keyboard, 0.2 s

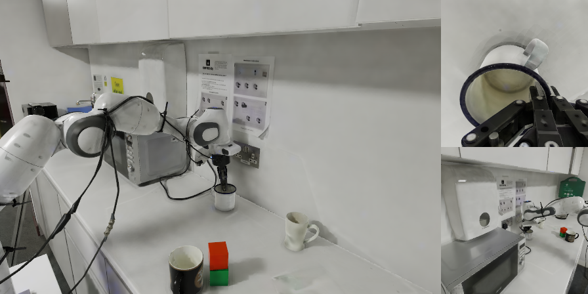R 27 514 1008, 13 99 0, -6 1 100, 5. Camera 578, 1 31 95, 100 -2 0

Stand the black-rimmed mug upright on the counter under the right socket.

> x5
